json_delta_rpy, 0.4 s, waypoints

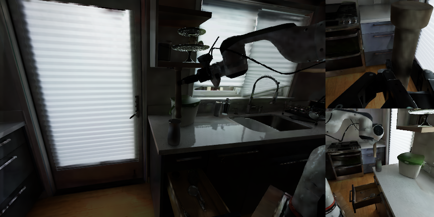R 587 106 403, 52 78 -34, 83 -56 -3, 32. Camera 57 620 475, 76 -58 -29, -60 -80 3

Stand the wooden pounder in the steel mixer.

{"arm": {"position": {"x": 33.9, "y": -18.8, "z": 4.2}, "rotation": {"roll": 2.1, "pitch": -3.5, "yaw": -2.6}, "grip": 0.00}}
